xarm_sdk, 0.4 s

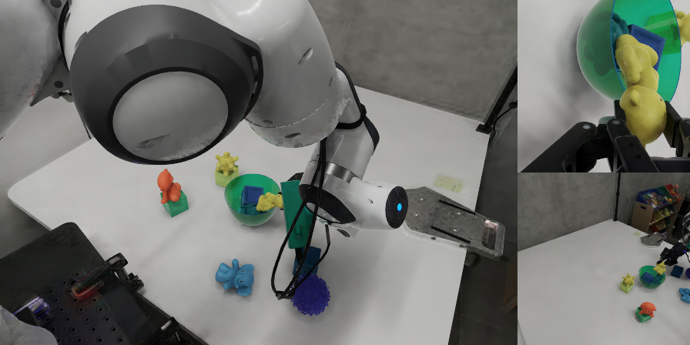R 600 -35 103, 13 77 -63, 40 54 74, 34. Camera 146 -377 718, 53 51 -68, 69 -72 1
arm.set_servo_cartesian([600.3, -35.0, 103.3, 130.5, -13.7, 159.2])
arm.set_gripper_position(333)

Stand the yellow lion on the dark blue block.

arm.set_servo_cartesian([596.5, -45.5, 140.3, 135.5, -3.8, 163.7])
arm.set_gripper_position(4)
